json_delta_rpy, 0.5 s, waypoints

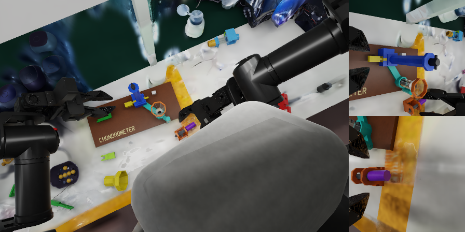R 244 -47 46, -11 50 -86, -97 -23 -1, 61. L 406 169 114, 0 -70 -71, -100 -1 1, 27. Camera 145 34 873, 19 -7 -98, -34 -94 0

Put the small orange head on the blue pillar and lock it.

{"right": {"position": {"x": -4.3, "y": 17.3, "z": -32.7}, "rotation": {"roll": -0.1, "pitch": 0.1, "yaw": 0.6}, "grip": 0.65}, "left": {"position": {"x": 0.0, "y": 0.1, "z": 0.0}, "grip": 0.31}}
